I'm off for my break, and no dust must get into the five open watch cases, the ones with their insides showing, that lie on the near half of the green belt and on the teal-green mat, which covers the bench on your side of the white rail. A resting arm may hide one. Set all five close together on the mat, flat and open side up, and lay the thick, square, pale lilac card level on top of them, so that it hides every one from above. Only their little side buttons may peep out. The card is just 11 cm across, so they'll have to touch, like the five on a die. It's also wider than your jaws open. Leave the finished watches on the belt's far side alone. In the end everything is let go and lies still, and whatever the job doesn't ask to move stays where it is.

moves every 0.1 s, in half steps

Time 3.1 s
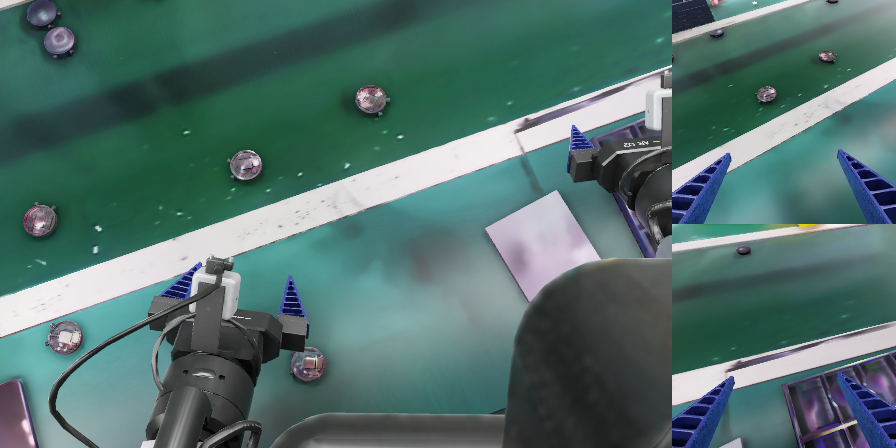C576 R585715338490560579599499512104e592677219 L472712290511557582599500486104e458650172

L482496504494498499460
L463492511488496497460
L419494529476492496472
L384506538464488495492
L363508548462484499500
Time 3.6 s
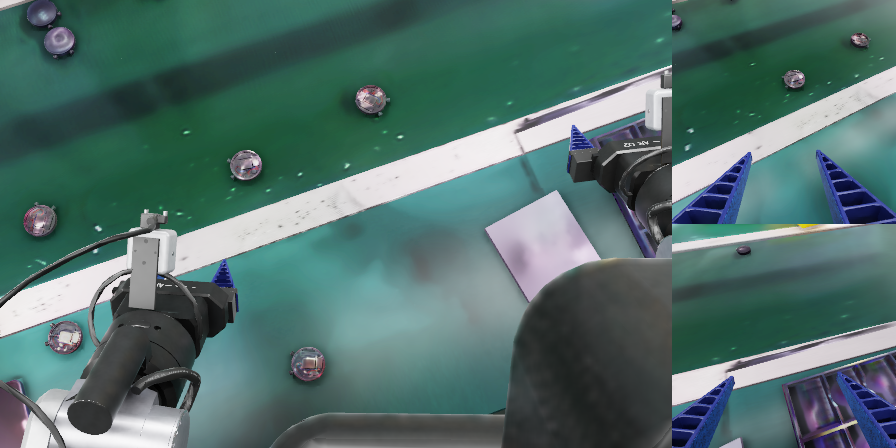C576 R585715338490560579599499512104e592677219 L455714294509573567600493494063e442654184

L361516546462482501500
L361522548462482501500
L361528546460480500500
L362536544460478502500
L364540542462478503500
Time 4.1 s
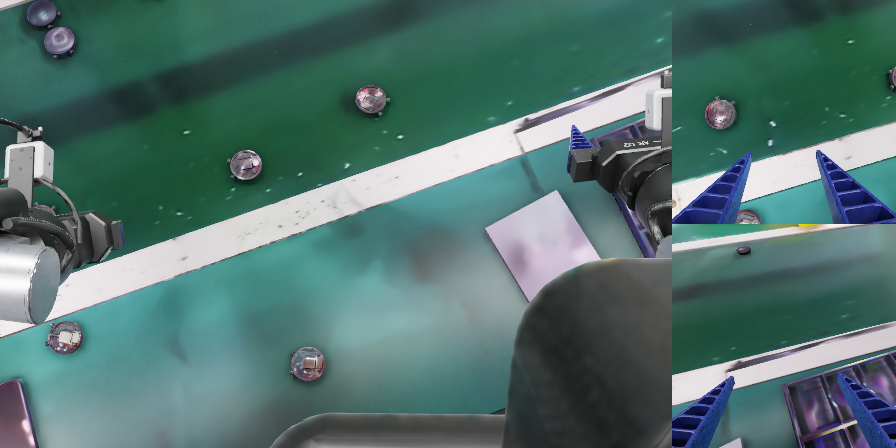C576 R585715338490560579599499512104e592677219 L420721305500593537599494514063e420654216

L380544535464480501500
L393544531468482501500
L428540520478486502500
L455534512486490503500
L482522504494496501500
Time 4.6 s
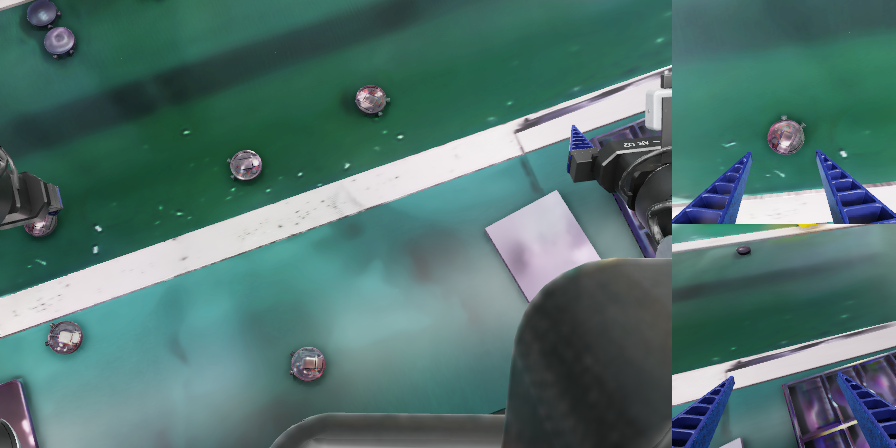C576 R585715338490560579599499512104e592677219 L400731311495598517597500526063e418652239

L496508502
hold
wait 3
L504512502500500498490
L508524503498500498490
L506530501498500500494
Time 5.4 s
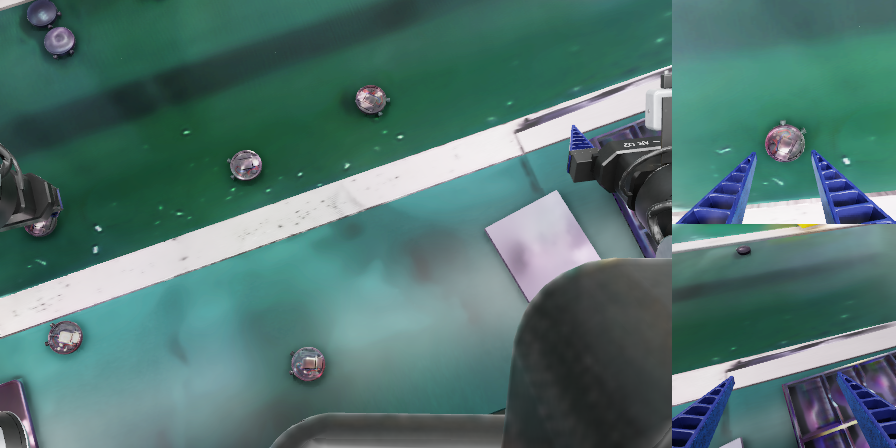C576 R585715338490560579599499512104e592677219 L401734311496598517596500526054e419653240

L502528502
L500520500
L500510500
L500504500500500500478
L500504502500500500478
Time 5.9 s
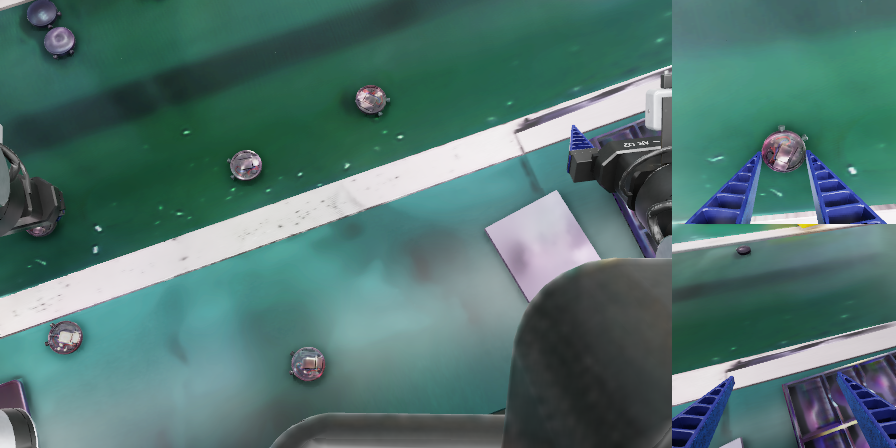C576 R585715338490560579599499512104e592677219 L401738311496599517596500526043e420654241

L500484500500500500487
L500464500500500500491
L498470502500500500491
L500490502500500500491
hold
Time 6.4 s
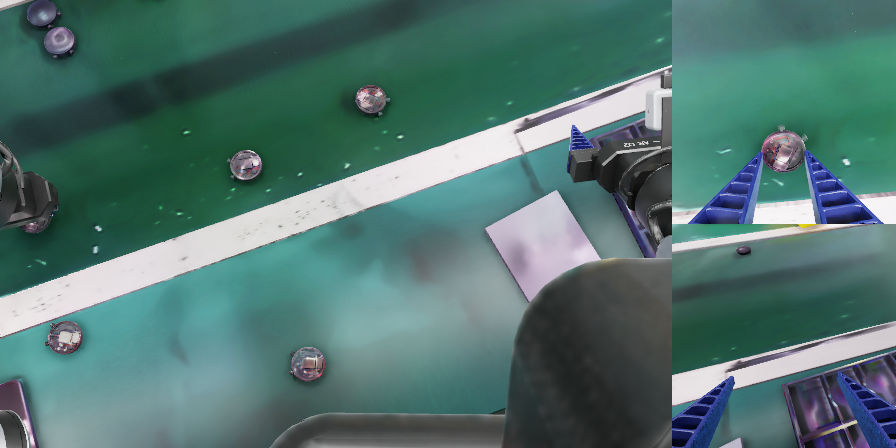C576 R585715338490560579599499512104e592677219 L401733311495598517596500526041e419653239

hold
L519492492500502500490
L535482485500504500490
L577480471500508500490
L612480460500512500490
L633484452500516498490
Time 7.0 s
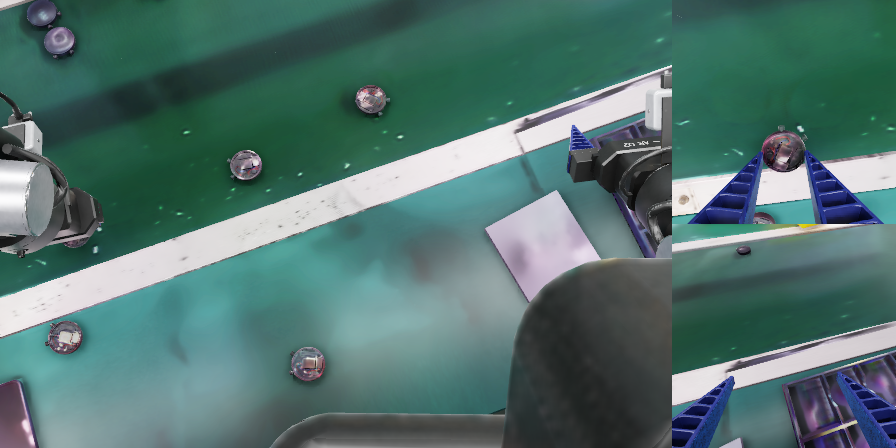C576 R585715338490560579599499512104e592677219 L419729304497599517598500521041e420655232

L629484451500514500490
L629488451500514500490
L631490451500514498490
L631494451500514498490
L631496451500514500490e518518500
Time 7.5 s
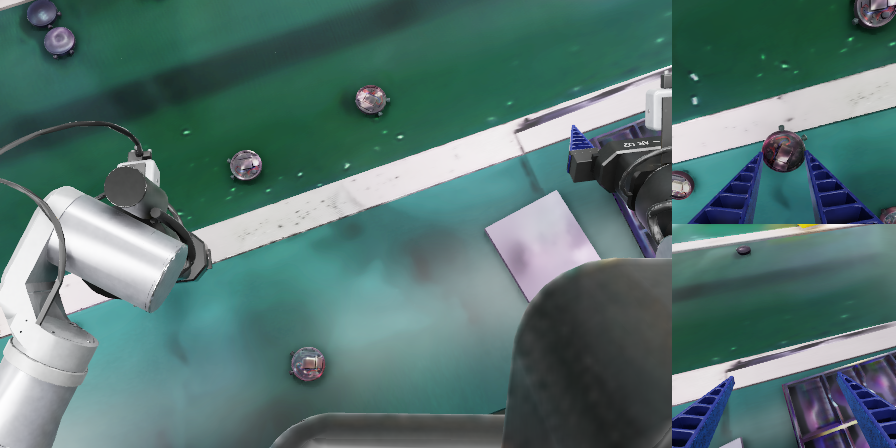C576 R585715338490560579599499512104e592677219 L451727292498599517599500511041e426662225

L631500449500514500490e519518510
L629502451500516500490
L633506452500516498490
L633508452500514498490
L619512454500512498490e550530529
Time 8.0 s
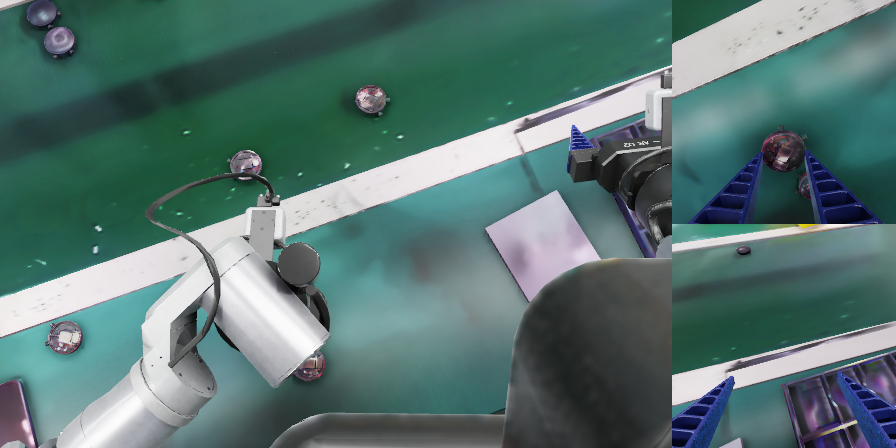C576 R585715338490560579599499512104e592677219 L484729280500599517600500501041e436670228

L606514461500512498490e545524530
L569516474500510500490
L544518482
L515520493
L506522497e493496509
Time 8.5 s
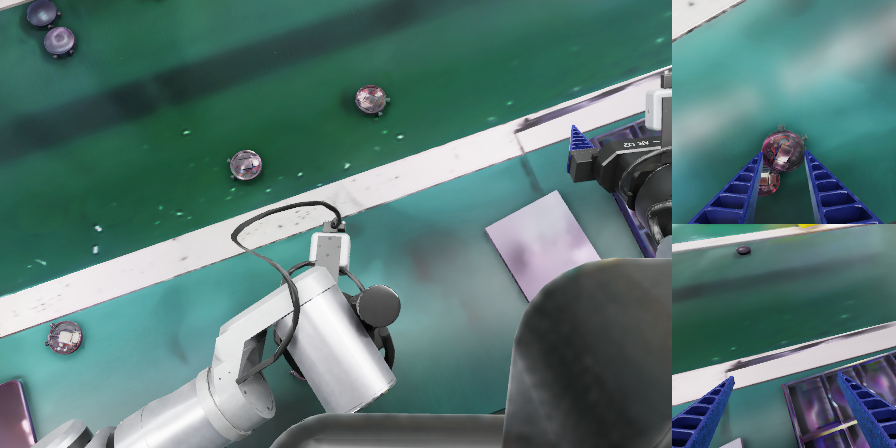C576 R585715338490560579599499512104e592677219 L497733274502599517600499496041e443673231

L496520498e485492511
L494514495
L496510496
L495508493
L494506495
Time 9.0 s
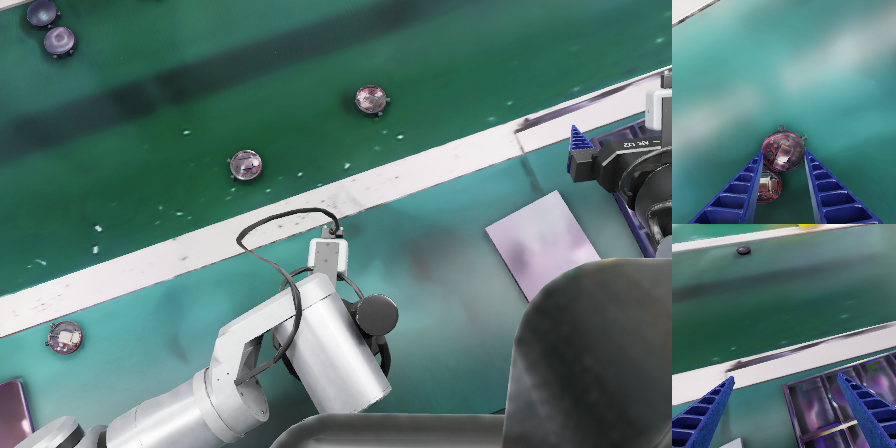C576 R585715338490560579599499512104e592677219 L496736274502599517600499495041e441672232

L496502498e493496507
Le493496509
hold
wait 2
L498502500
hold
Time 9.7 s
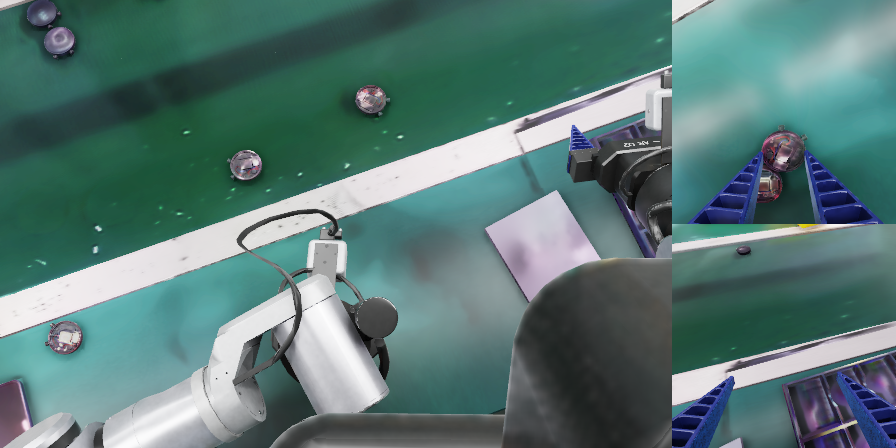C576 R585715338490560579599499512104e592677219 L496736273502599517600499495041e440671233

L498502500500500502514
L498502500500500502511
L500484500500500500507e492494519
L502464502e490492527
L484462505502496500500
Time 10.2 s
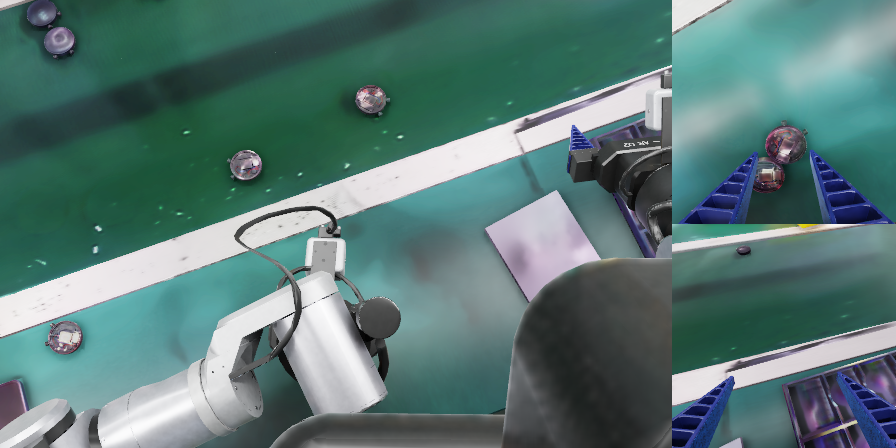C576 R585715338490560579599499512104e592677219 L495732273501599517600500496051e437669235

L468470501500490500500
L424478497498478500511
L390480498498468500511e413440462
L372482499500464500507e406422455
L375482501500464500500
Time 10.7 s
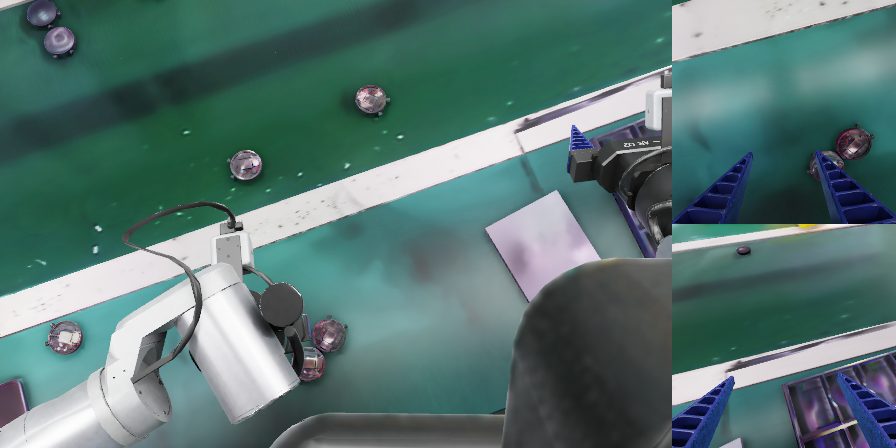C576 R585715338490560579599499512104e592677219 L472727273498599515598499520062e422657227

L374488497500464500500
L373492501500464502500
L370498496500464502500
L368502498502462502500
L368506494500462504500
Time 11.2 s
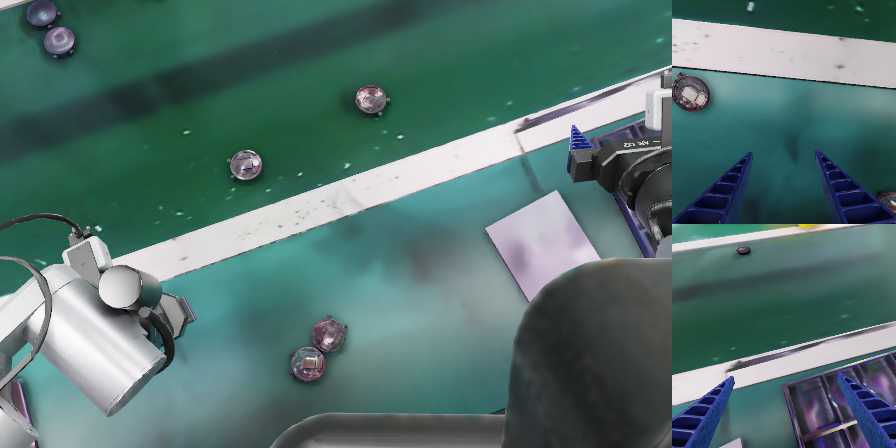C576 R585715338490560579599499512104e592677219 L440726273493599514586499550062e410638214

L368510496500462502500
L382514497500466502500
L390516494500470504500
L428518496500480502500e508506483
L452520496500486502500e509514489
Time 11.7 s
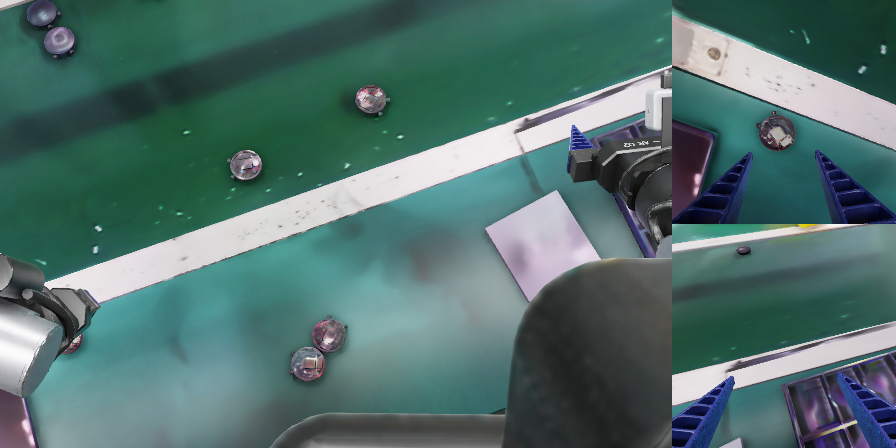C576 R585715338490560579599499512104e592677219 L415729272488598512572500570062e409632208

L482514498500494500500
L494504501
hold
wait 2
L500512500500500498492
L498524502500500498492
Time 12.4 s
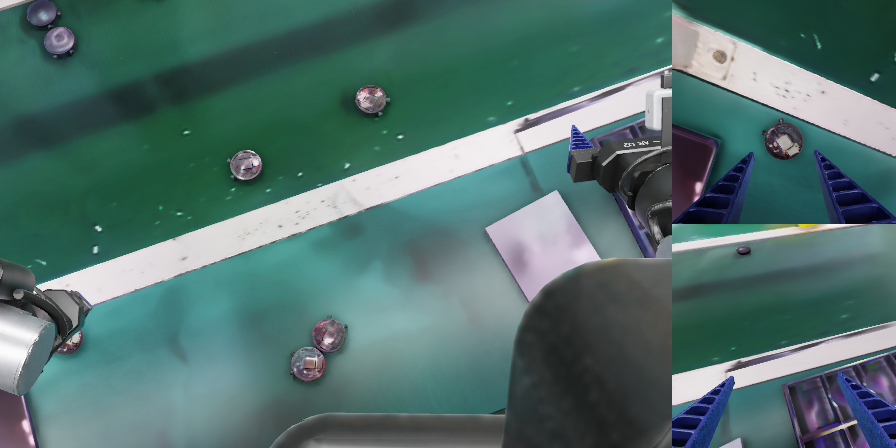C576 R585715338490560579599499512104e592677219 L413732272488599512571500571057e410634208

L500528500500498500494
L500526500
L502518500
L500510500
L500506502500502500478
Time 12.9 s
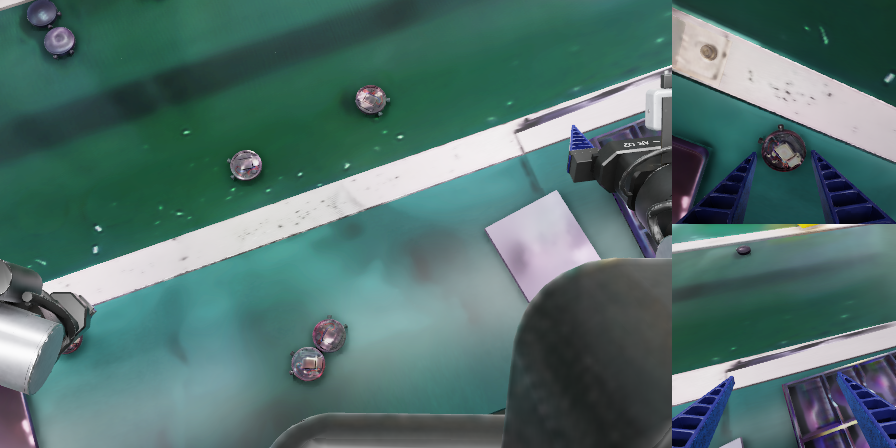C576 R585715338490560579599499512104e592677219 L413736272488599512570500571049e411637208

L500504500500502500478
L500488500500500500488
L500474500500500500491
L498480500500500500491
L500494500500500500491
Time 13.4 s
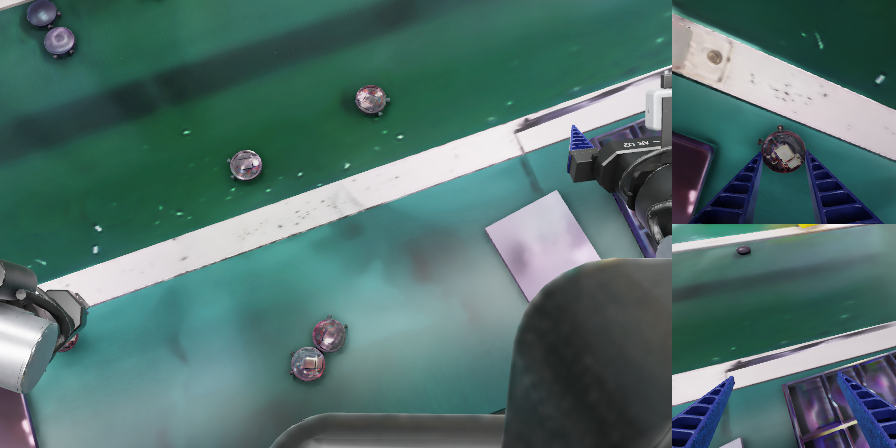C576 R585715338490560579599499512104e592677219 L413734273488598513571500571042e410636208

hold
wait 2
L520488500
L538478503
L583474511
L619476517
